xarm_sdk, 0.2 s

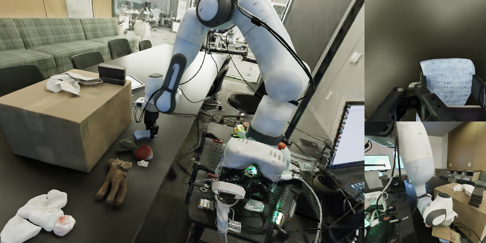R 511 -119 34, 2 -1 -100, -74 67 -2, 59. Camera 199 652 664, 15 -83 -53, -95 -28 16
arm.set_servo_cartesian([510.7, -119.1, 33.7, -178.8, 0.1, -132.2])
arm.set_gripper_position(572)

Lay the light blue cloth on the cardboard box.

arm.set_servo_cartesian([504.5, -116.9, 95.9, -179.9, -0.1, -131.3])
arm.set_gripper_position(185)
